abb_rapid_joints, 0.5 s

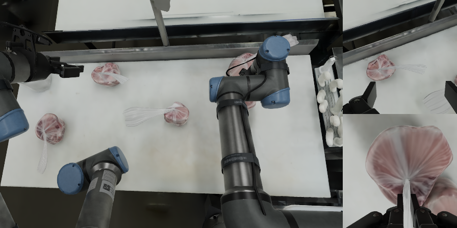R joints -69 -109 -97 -64 90 -143, 598 -220 125, -1 0 -100, 28 96 0, 11. L joints -46 -53 -111 -85 69 40, 374 353 418, 50 -2 -87, -2 -100 1, 87. Camera 230 -133 1004, 16 20 -97, 36 -92 -13
T_ROB_R: MoveAbsJ [-69.2,-108.7,-97.3,-64.4,90.0,-143.4], vmax, fine, tool0;
T_ROB_R: g_MoveTo 11.1;
T_ROB_L: MoveAbsJ [-45.8,-52.7,-110.9,-84.7,69.3,40.3], vmax, fine, tool0;
T_ROB_L: g_MoveTo 87.4;

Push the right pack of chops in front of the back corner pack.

T_ROB_R: MoveAbsJ [-68.9,-109.9,-96.4,-64.0,89.9,-143.1], vmax, fine, tool0;
T_ROB_R: g_MoveTo 26.2;
